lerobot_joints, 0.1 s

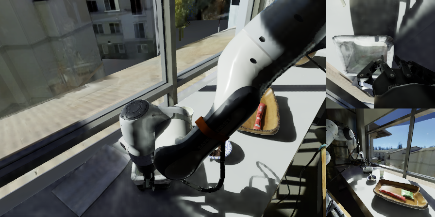R joints 26 41 -1 -97 -12 138 1, 619 274 65, 7 -12 -99, -54 83 -13, 45. Camera 333 566 645, 48 -67 -56, -83 -55 -7
{"j1.pos": 26.4, "j2.pos": 40.8, "j3.pos": -0.9, "j4.pos": -97.1, "j5.pos": -11.7, "j6.pos": 138.4, "j7.pos": 1.0, "grip.pos": 51}

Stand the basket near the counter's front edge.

{"j1.pos": 26.8, "j2.pos": 40.9, "j3.pos": -1.3, "j4.pos": -97.2, "j5.pos": -12.3, "j6.pos": 138.8, "j7.pos": 1.6, "grip.pos": 51}
